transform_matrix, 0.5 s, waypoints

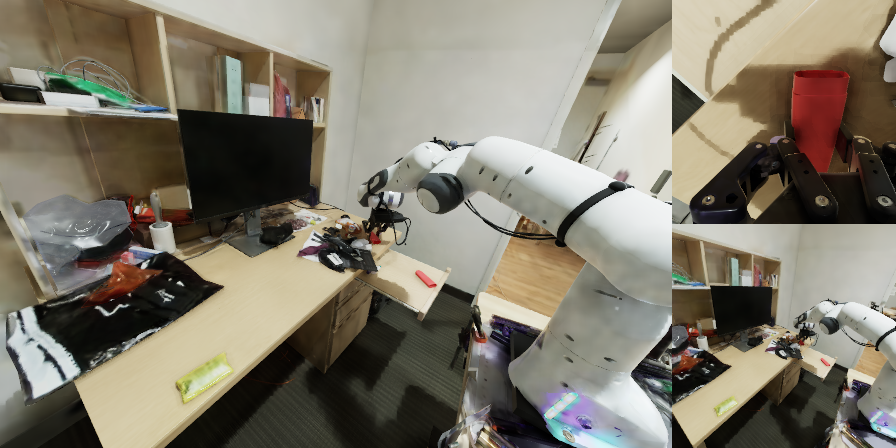R 611 -508 13, 9 -12 -99, 69 72 -2, 40. Camera 233 505 549, 46 -78 -42, -83 -55 11
matrix: -0.716 0.692 0.090 0.611 0.682 0.722 -0.117 -0.508 -0.146 -0.022 -0.989 0.013; gripper: 0.040

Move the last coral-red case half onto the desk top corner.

matrix: -0.712 0.693 0.113 0.614 0.684 0.721 -0.115 -0.511 -0.161 -0.004 -0.987 0.024; gripper: 0.056
